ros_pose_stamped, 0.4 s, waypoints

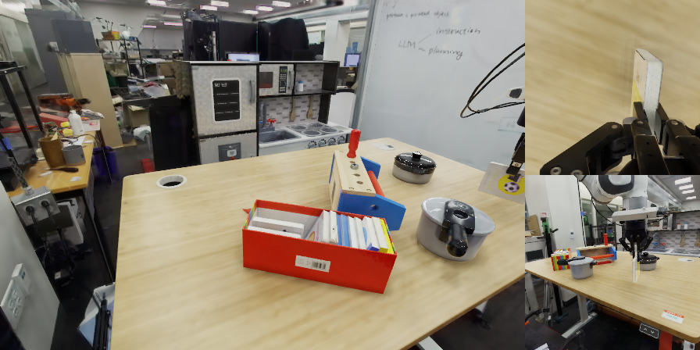R 433 -257 119, 0 0 -100, -25 97 0, 13. Camera 249 639 392, 77 -46 -45, -51 -86 2
pose: {position: {x: 0.4332, y: -0.2570, z: 0.1190}, orientation: {x: -0.124, y: 0.992, z: 0.000, w: 0.002}}
gripper: {position: 0.0131}

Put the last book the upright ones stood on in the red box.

pose: {position: {x: 0.4332, y: -0.2526, z: 0.1566}, orientation: {x: -0.133, y: 0.991, z: 0.003, w: -0.001}}
gripper: {position: 0.0000}
